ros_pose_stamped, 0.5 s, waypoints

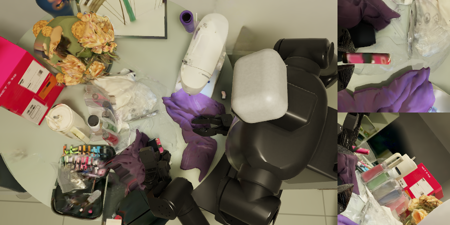R 209 0 154, 88 47 -1, 38 -73 -56, 46. L 288 154 126, 20 -60 -77, -79 -57 24, 18. Camera 192 287 1258, 12 -26 -96, -90 -43 0
right_pose: {position: {x: 0.2089, y: -0.0002, z: 0.1539}, orientation: {x: -0.711, y: 0.041, z: -0.601, w: 0.363}}
right_gripper: {position: 0.0461}
left_pose: {position: {x: 0.2879, y: 0.1542, z: 0.1263}, orientation: {x: 0.855, y: -0.396, z: 0.231, w: 0.245}}
left_gripper: {position: 0.0181}

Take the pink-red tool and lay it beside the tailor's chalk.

right_pose: {position: {x: 0.2269, y: 0.0157, z: 0.1529}, orientation: {x: -0.708, y: 0.056, z: -0.597, w: 0.373}}
right_gripper: {position: 0.0451}
left_pose: {position: {x: 0.2707, y: 0.1247, z: 0.1239}, orientation: {x: 0.865, y: -0.350, z: 0.241, w: 0.266}}
left_gripper: {position: 0.0054}
